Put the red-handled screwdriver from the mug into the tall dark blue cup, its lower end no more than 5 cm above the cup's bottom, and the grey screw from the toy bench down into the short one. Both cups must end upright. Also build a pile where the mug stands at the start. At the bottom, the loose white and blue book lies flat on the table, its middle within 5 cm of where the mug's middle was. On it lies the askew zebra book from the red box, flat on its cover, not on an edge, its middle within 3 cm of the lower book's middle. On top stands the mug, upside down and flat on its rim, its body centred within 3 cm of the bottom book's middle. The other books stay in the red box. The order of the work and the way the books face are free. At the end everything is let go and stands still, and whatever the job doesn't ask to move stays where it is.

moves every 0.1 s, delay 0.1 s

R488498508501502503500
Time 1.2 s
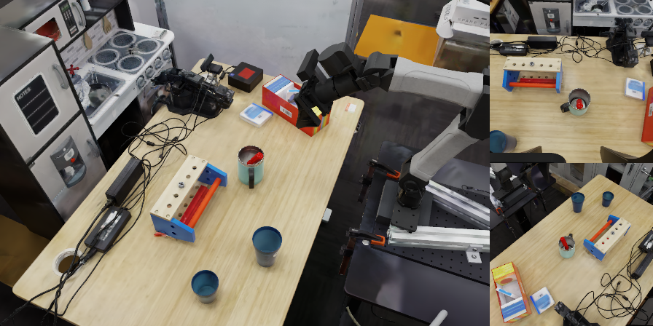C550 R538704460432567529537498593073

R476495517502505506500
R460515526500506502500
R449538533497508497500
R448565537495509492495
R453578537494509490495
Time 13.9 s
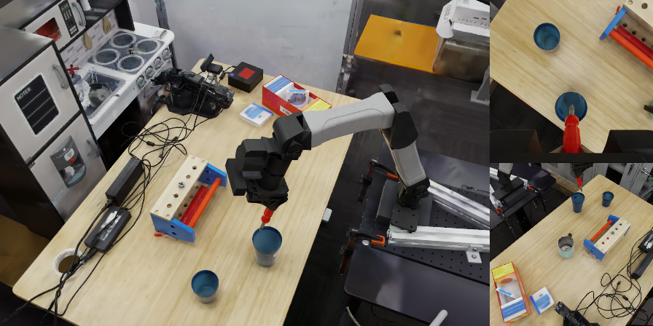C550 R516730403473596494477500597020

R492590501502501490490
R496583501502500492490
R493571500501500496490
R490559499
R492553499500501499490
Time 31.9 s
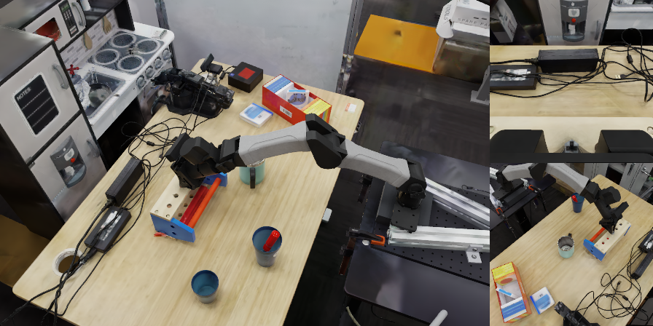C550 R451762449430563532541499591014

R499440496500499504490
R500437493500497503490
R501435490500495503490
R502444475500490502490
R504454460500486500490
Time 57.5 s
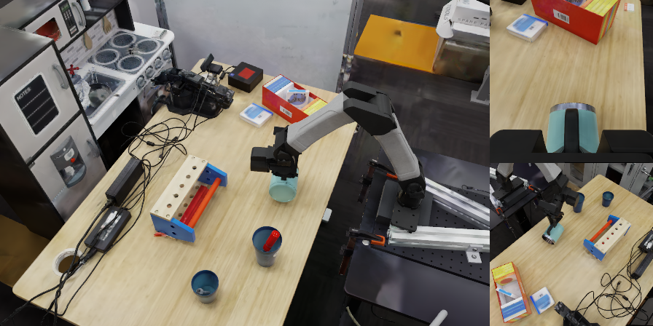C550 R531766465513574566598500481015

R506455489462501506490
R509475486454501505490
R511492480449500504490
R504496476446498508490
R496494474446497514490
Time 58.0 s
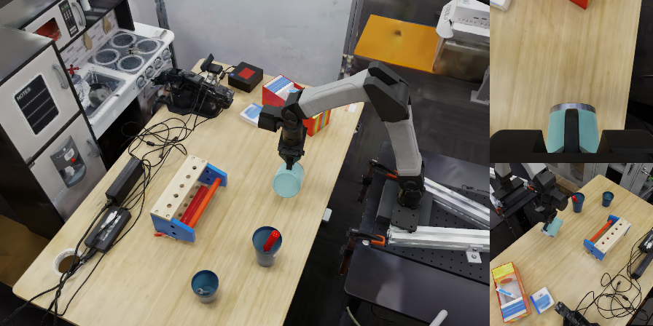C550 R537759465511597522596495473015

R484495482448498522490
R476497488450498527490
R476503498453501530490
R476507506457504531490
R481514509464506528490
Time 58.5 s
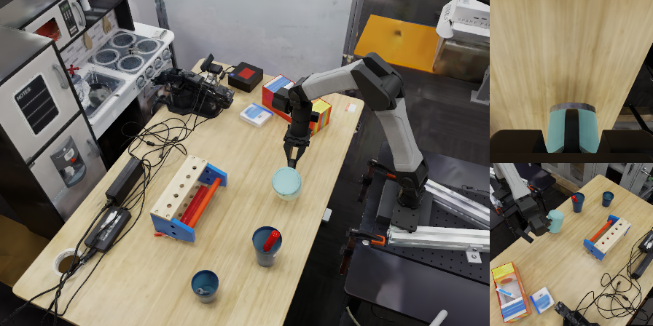C550 R536765467488593466594499466015

R484518510471507525490
R483515506481504520490
R483510502487502516490
R482506501493500513490
R484508500496500511490
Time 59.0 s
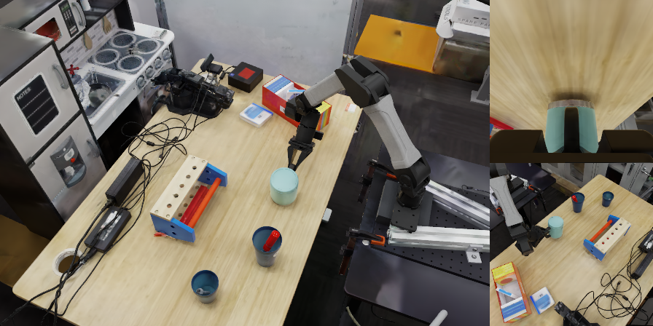C550 R536775470472580447590503457015

R487508501497500508490
R489508501498499507490
R498510493496499501490
R506512485495498495490
R506511486495498495490
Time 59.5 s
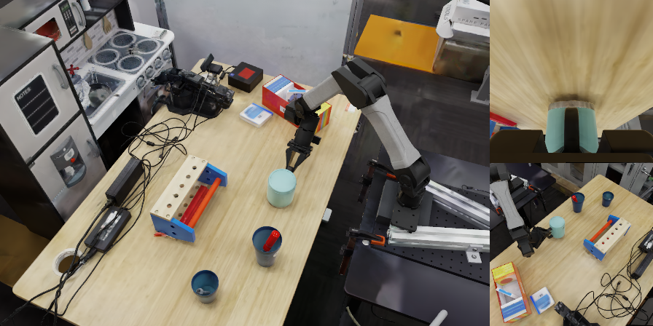C550 R535777469469577445590505456015

R506510487496498496490
R505510488496498496490
R505510489497498496490
R504509491497498496490
R504509491497498496490
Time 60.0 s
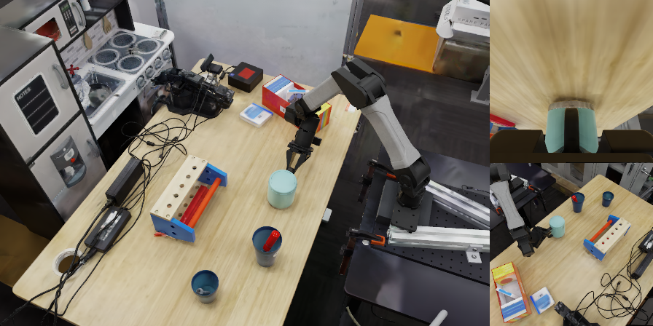C550 R535777468470577444590503456015

R504508491497499497490
R503505494498499498490
R502502497
R501502498
R501501499
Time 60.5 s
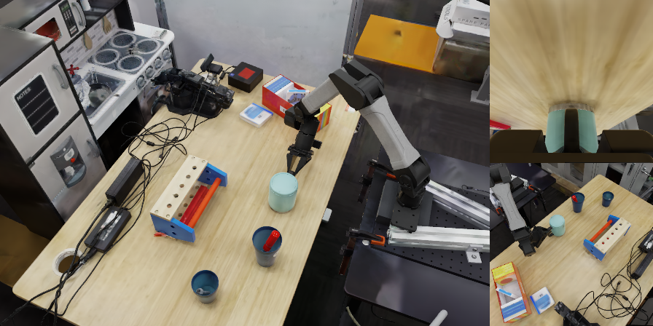C550 R536779466472576442590500457015

hold
R500501499500499499540
R500501499500499499540
R500500500500500500540
R499497503501500501525
R498496505501501501507
R498496505501501501505
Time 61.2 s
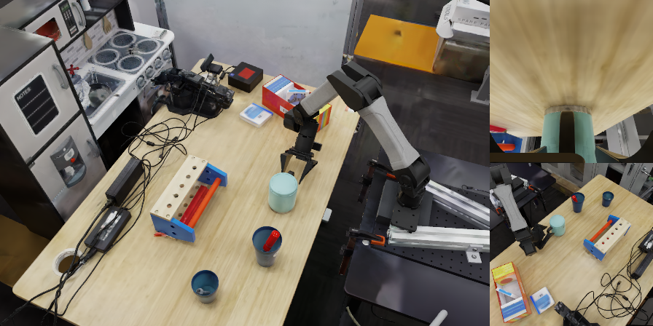C550 R537780464474576440591498458065

R498496504
R498496504
R498496503
R498496503
R497496503
R497496503
R498497502
R499497501
R499497501
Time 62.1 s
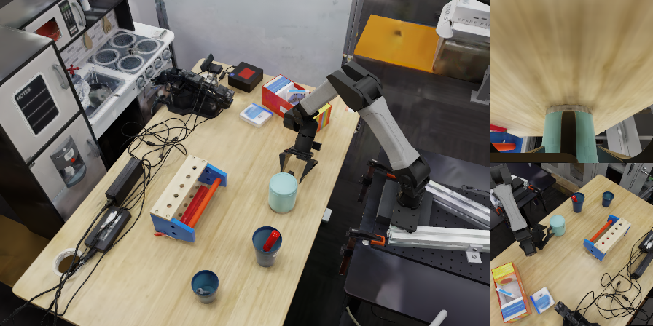C550 R536780465474576441591498458065

R499497501
R499497501
R499498501
R499498501
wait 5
R500495502502499500500
R500490504504499500500
R504484507507498498500
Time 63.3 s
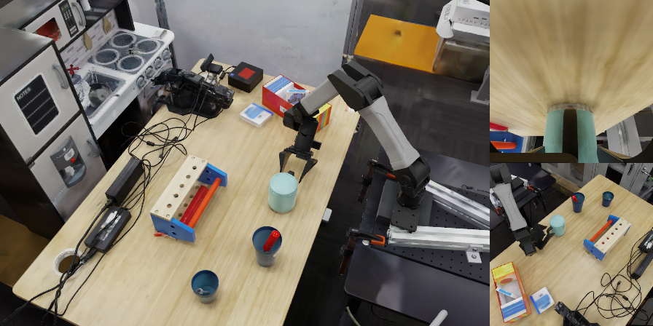C550 R536779465473577442591500458065

R509481508508498495500
R508475518515495498500
R506471527521493502500
R499472542531488509500
R493474553538483515500
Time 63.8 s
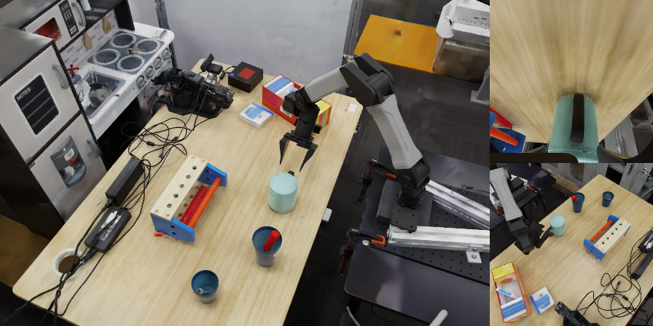C550 R536767473474587458593511464065

R486485566545478517500
R480495575549474518500
R478515582551472515490
R479529586551472511490
R479529593553473507484
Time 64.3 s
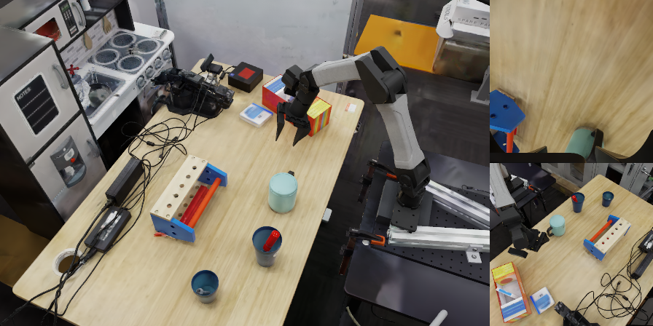C550 R531762495461592498592539505051

R477527600555475504493
R479524602556477500482
R481519602557480498493
R485514593552484495486
R489509586548487494500
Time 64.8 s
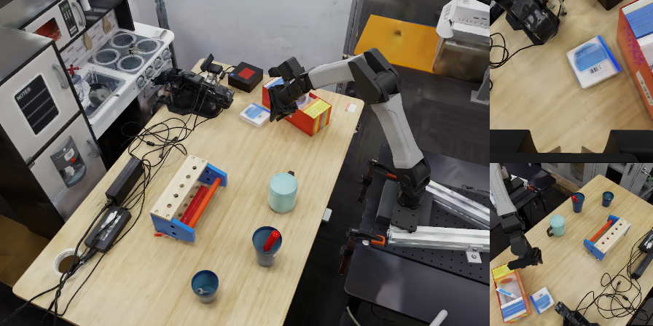C550 R524767528452577542583523551029

R493507566537492494494
R497507550527495495500
R497510530516496497500
R495514517509495499500
R497518509504496499500
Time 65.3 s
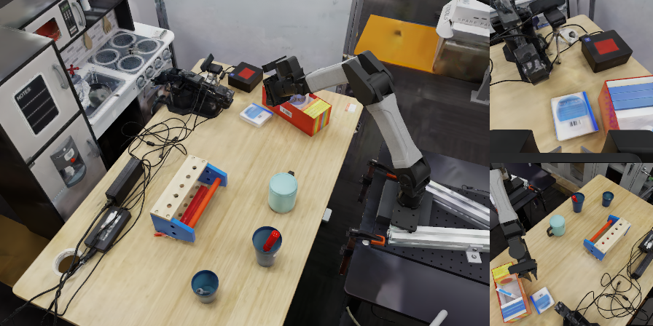C550 R521764544450562561579502562023

R498521506502497498500
R499523504
R499523504
R499523504
R499523504
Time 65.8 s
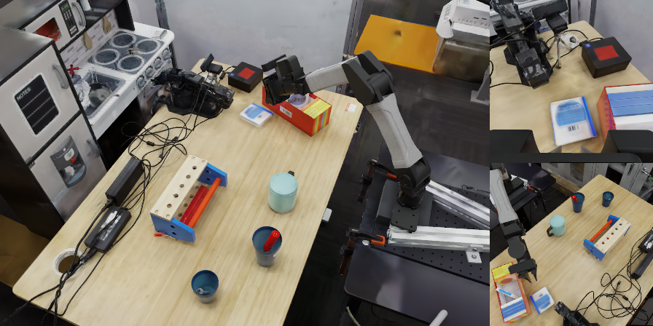C550 R521764545450561561578501563023

R501521502
R502515500
R501505501
R499498502
R498497501
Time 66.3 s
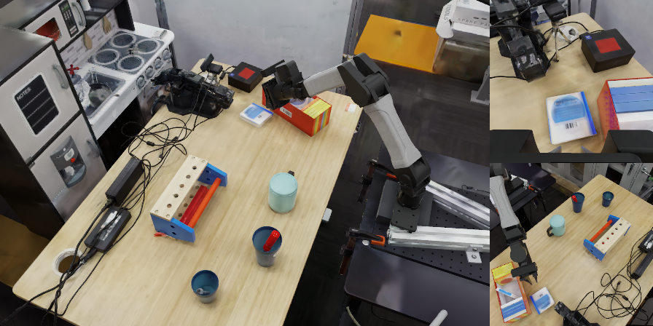C550 R521770546451562561577499563023

R499498499
hold
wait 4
R499508502497509499500
R500516505494517497500
R491525519495527497500
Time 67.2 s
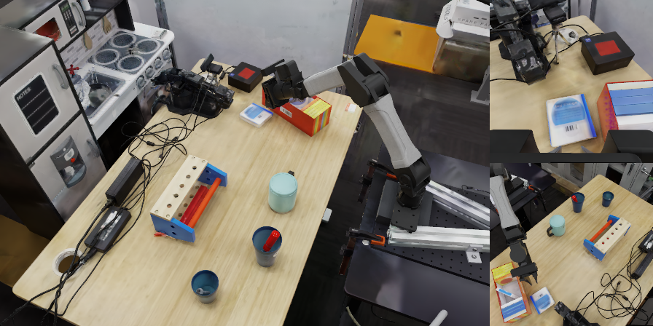C550 R520769548452561563580500560023

R487535527496534497500
R481543525498535498500
R482546519500535499500
R490544510500529499500
R496538505501525499500
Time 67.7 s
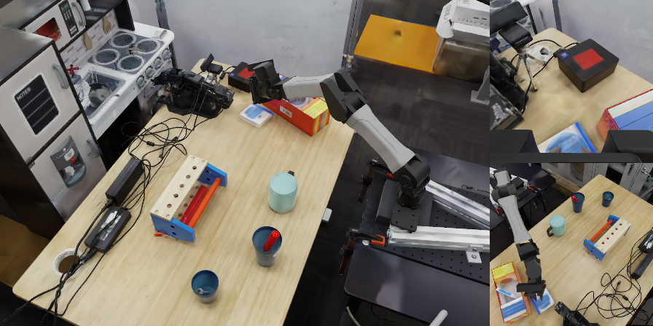C550 R507778562473555579595503531023

R505533500500518499500
R507527499500513499500
R510523496498509498500
R507518496498506498500
R510514498498505497500
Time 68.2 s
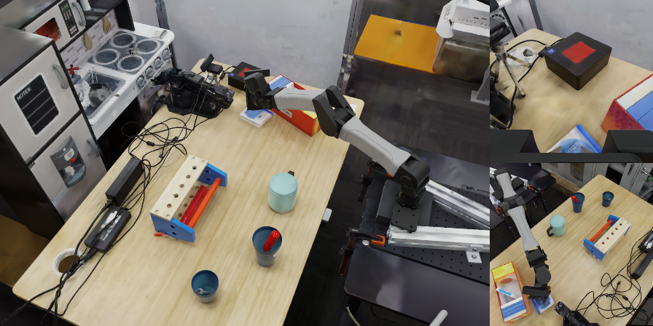C550 R507785564482553583598504519023

R513512500499505496500
R512512499498504496500
R510513497498504496500
R509513496498504496500
R509513496498504496500
R509513496498503496500
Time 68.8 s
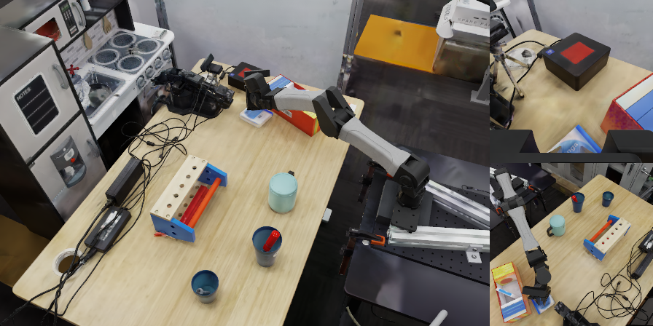C550 R507785564482553583598504519023

R509514495498503496500
R508513495498503496500
R507512495498502497500
R504510496498501498500
R502505497
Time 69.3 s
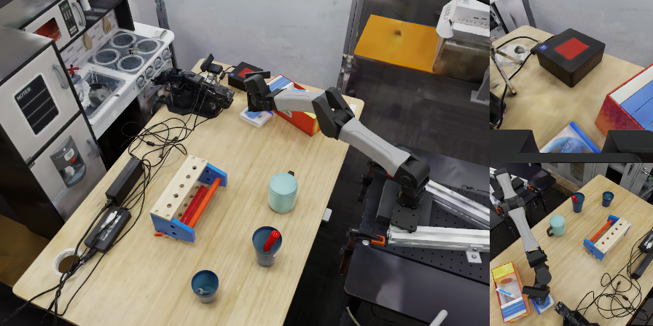C550 R509788564486554583599501516023

R500502498
hold
hold
hold
hold
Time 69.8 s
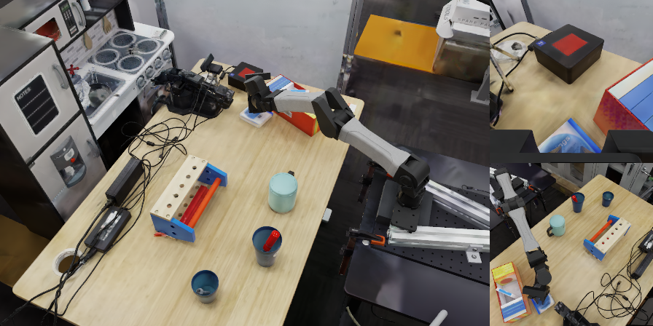C550 R510789563487555582599500516023

R498497501
R498496501
R498496501
R498498501
R498500501
R498504501500500501500
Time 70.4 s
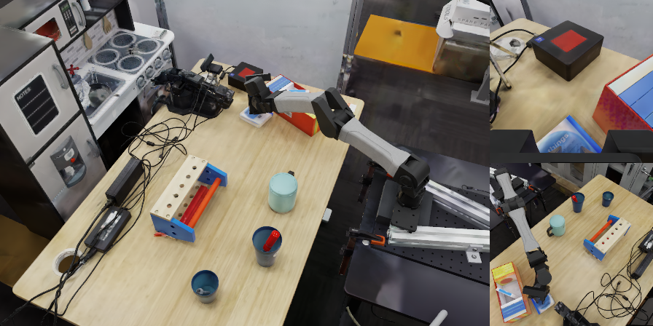C550 R510790563487556582599500516023

R497509501
R497513498498499501500
R498516494496499500500
R501516487493498499500
R502517480490497498500
R504519473487496497500
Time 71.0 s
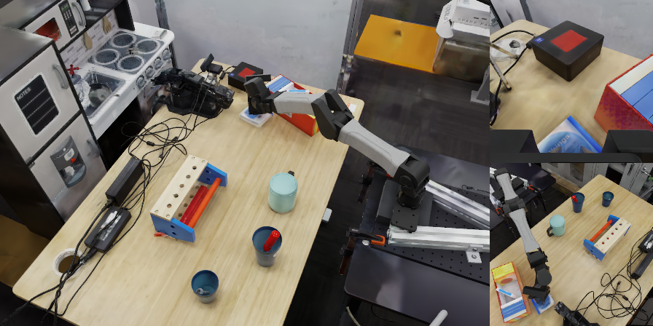C550 R510791563487555582599502514023

R507519467484495496500
R508519459482494494500
R508520454480493493500
R508520450480492493500
R507520446479491492500
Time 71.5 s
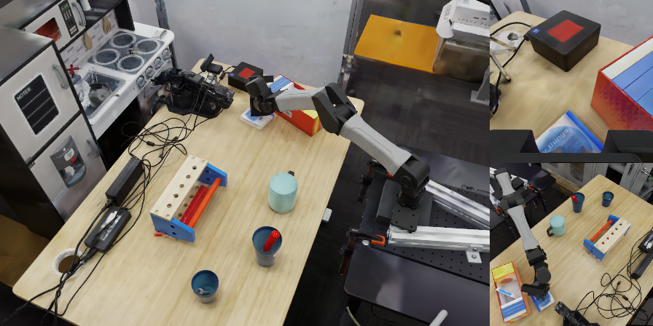C550 R512791558486562577599504514023

R506518444480491492500
R505518444481491493500
R505517443483490493500
R504517442484490494500
R505518443486490494500
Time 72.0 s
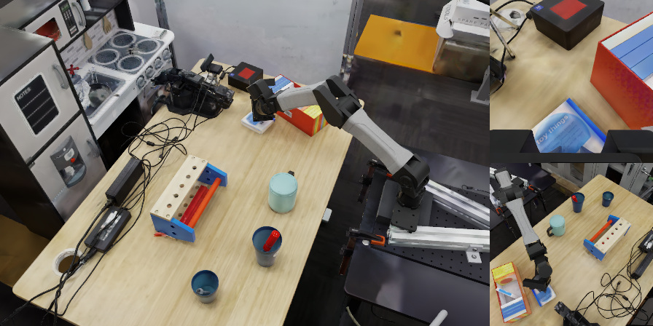C550 R513791546485569570598503518023

R505516443487490494500
R508516442487490493500
R511515440487490492500
R513507444487491492500
R515499449487492491500
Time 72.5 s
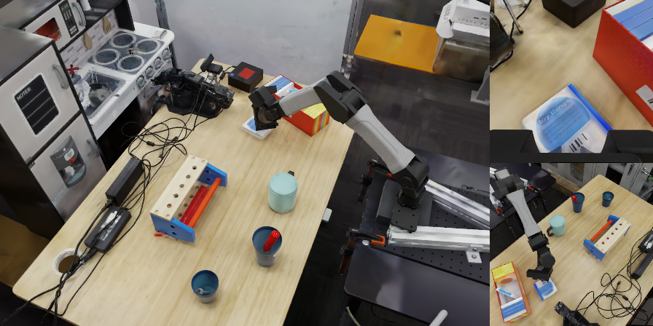C550 R516790533484573566598501522023

R514484460488496492500
R512468471489500493500
R506460483492506496500
R498453494495512499500
R487450506501518502525
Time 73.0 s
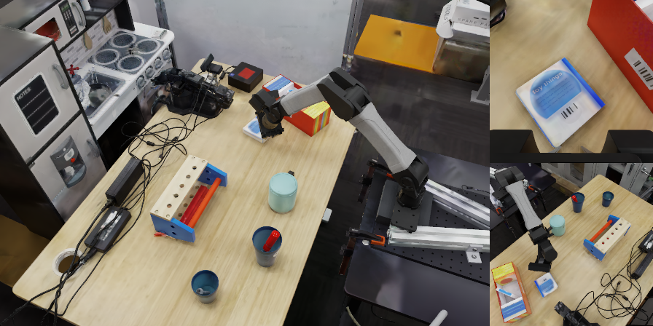C550 R522788522494583556598494520023

R482449513505522503525
R482458512506521504535
R488473508504520502518
R498492501501515498515
R503500498500511497500
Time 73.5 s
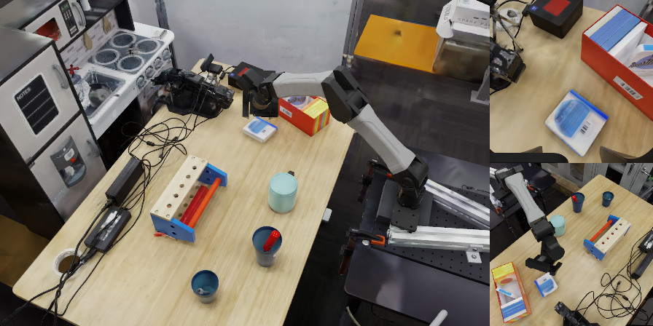C550 R511769529499577564600504496071

R506503496499507496500
R503501497500504497500
hold
R498499499
R500500500500500500500
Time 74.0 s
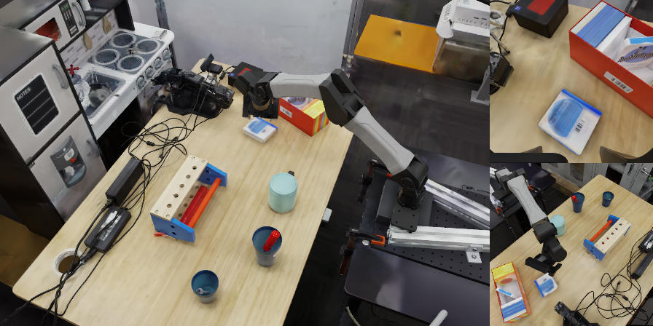C550 R514771528506578563599500490072

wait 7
R496496517506500501500
R492491534512501502500
R492502551517502502500
R493512564519503501500
R502521564518505500500
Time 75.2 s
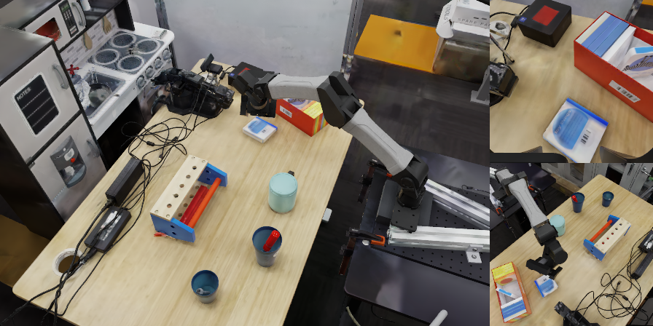C550 R510773537505571570599503489072

R508526560516506499500
R509523544513504498500
R502517532511502500500
R497512520508501500500
R494509515507500501500
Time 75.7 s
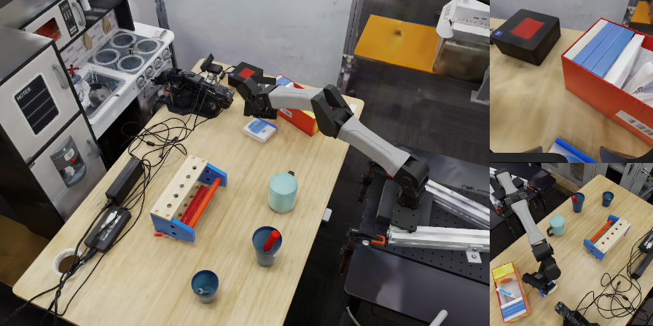C550 R516788551512563576599501483072

R494504512506500502500
R497503508504499500500
R498507502502499499500
R500514495499498498500
R501512496
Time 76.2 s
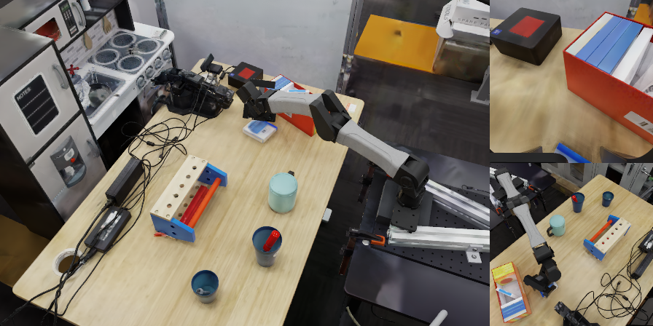C550 R515791552512562577599502483072

R501508499
R498502501
R497500502
R497500502
R497500502
R497500502
R497500502
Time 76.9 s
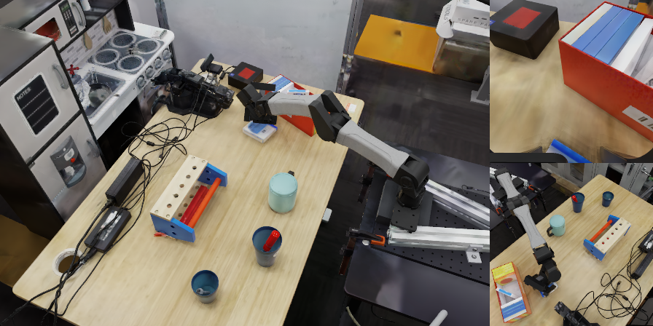C550 R516793551513563577599500484072

R498500501
R498499501
R498498501
hold
hold
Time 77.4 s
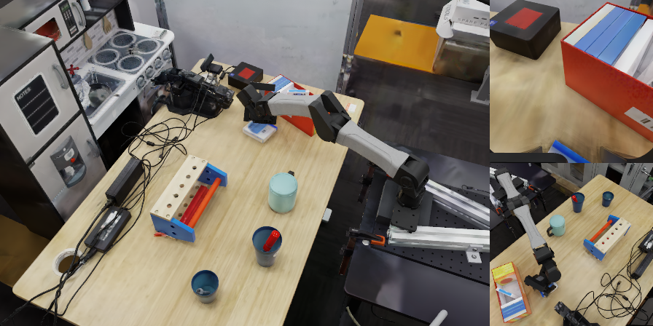C550 R515793552512562577599500484072

hold
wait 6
R501503498
R501507497499500499500
R503513496498501498500
R505519494498501498500
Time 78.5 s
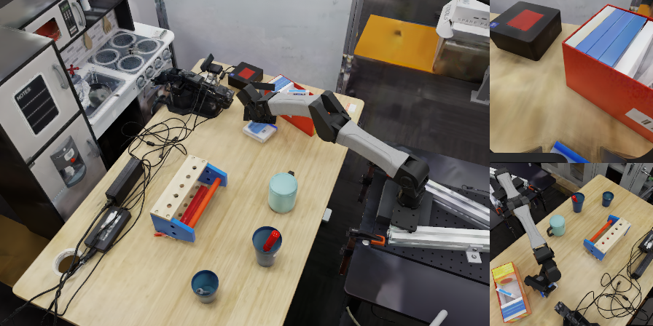C550 R515794552511562578599501484072

R507523489496501497500
R509525485494502496500
R506526476492502497500
R503527468490502498500
R499525456487502499500
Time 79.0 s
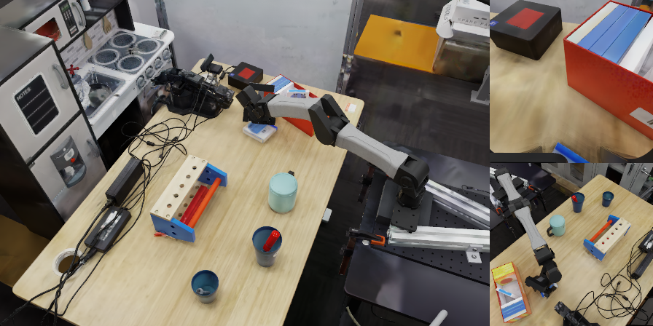C550 R515795553512561578599502483072

R495522444485502499500
R493520432482500499500
R492517424480499499500
R493517422479499500500
R494516425480499501500
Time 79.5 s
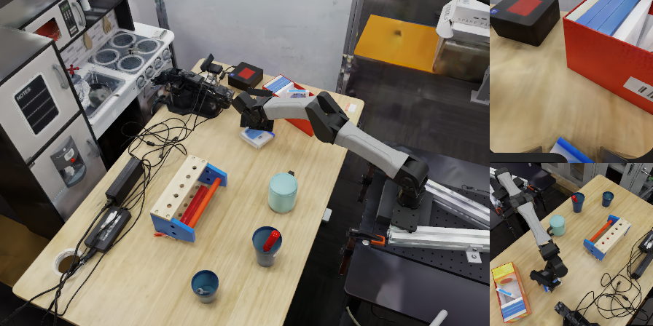C550 R511795540513566574598502481072

R497515428481500501500
R499513430482500501500
R500512429483500500500
R501512428484500500500
R503512427486500499500
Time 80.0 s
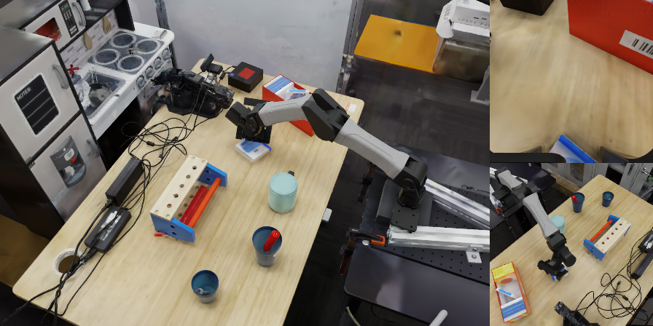C550 R508795523511572569598503481073

R505512427487501498500
R506511428488501498500
R508510429488500497500
R512509433487500496500
R514506437487500494500
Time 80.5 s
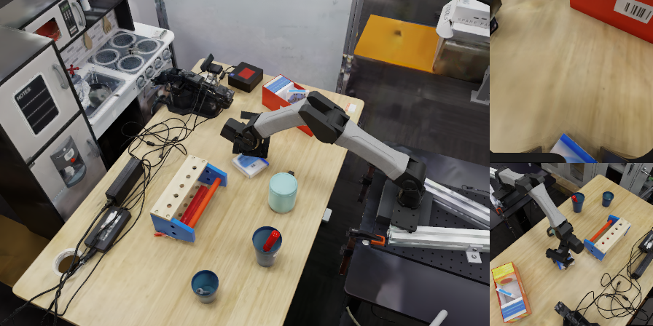C550 R505795504510573568598502483073

R516494450488500494500
R518482459488501494500
R516467471490501496500
R511452482493502499500
R506449491497502501500
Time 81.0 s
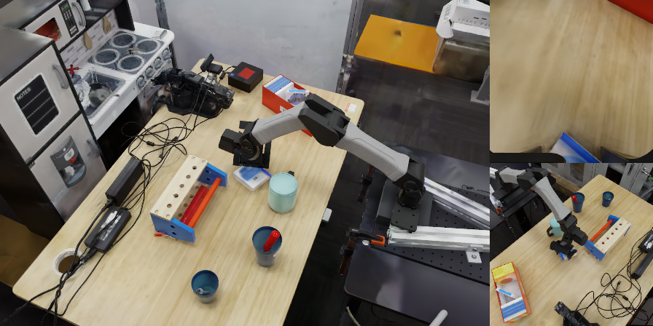C550 R508793492513579560599495485073

R500451496500502504500
R500462498500502504500
R502475497
R504482496
R505483496
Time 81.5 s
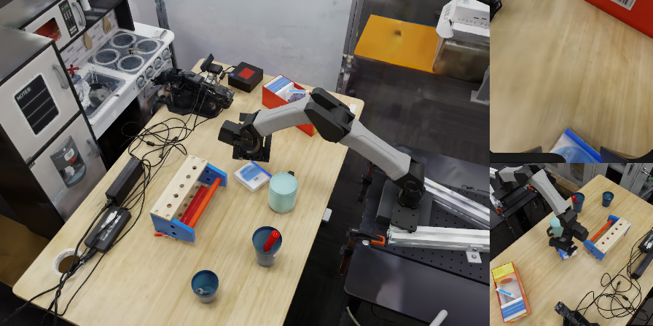C550 R506786492511580560599498485073

R500500500500500500500
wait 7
R495482506493488500500
R491464511486476499500
R498454532481465500500
R509443558480461502500
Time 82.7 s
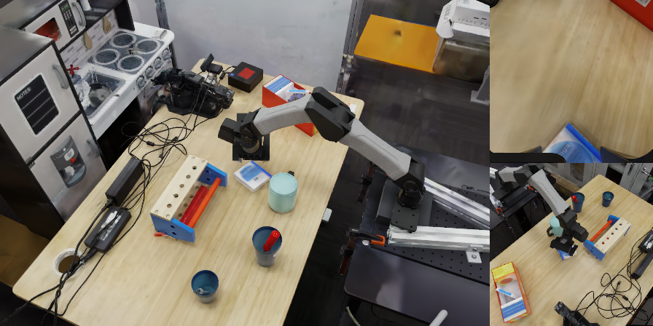C550 R505784493504586551600494502073

R524437574484456504500
R530431579489453507500
R533429570496449509491
R530429562501446511491
R534446555504446511489
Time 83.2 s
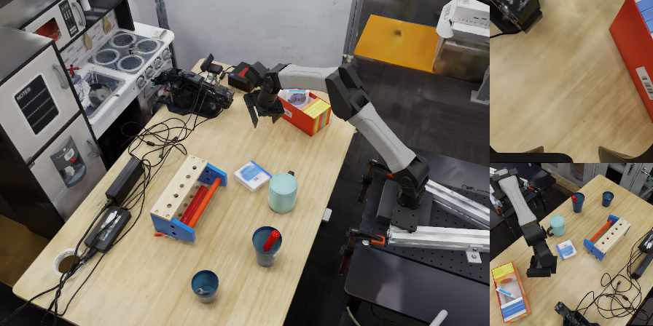C550 R520769528479592533589504545060

R536463553507447511500
R539467556514448512489
R541464563521450513500
R546467567526453514491
R547472568530456514500
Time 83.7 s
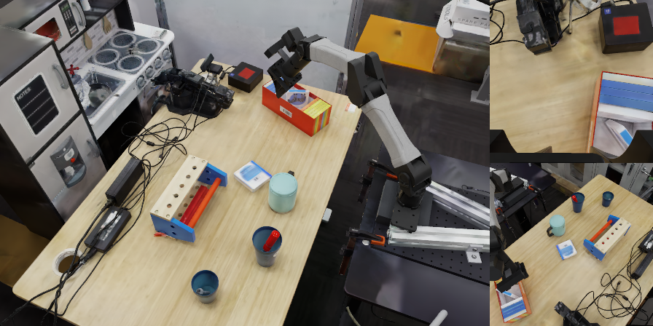C550 R537755554447580527550504586049

R550493559528462510495
R551512553526468508500
R539522536518477505500
R527521524513483504500
R510516507507489502500
